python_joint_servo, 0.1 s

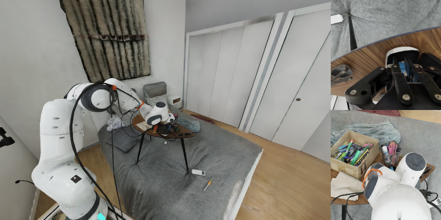R joints 4 20 -16 -121 29 156 -34, 646 -131 28, 36 5 -93, 0 100 6, 17. Camera -80 -462 614, 83 38 -41, 41 -91 -1
arm.servo_j([0.063, 0.350, -0.278, -2.107, 0.514, 2.723, -0.592])
arm.gripper.move(0.017)

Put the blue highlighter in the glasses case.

arm.servo_j([0.064, 0.352, -0.279, -2.102, 0.508, 2.719, -0.591])
arm.gripper.move(0.000)
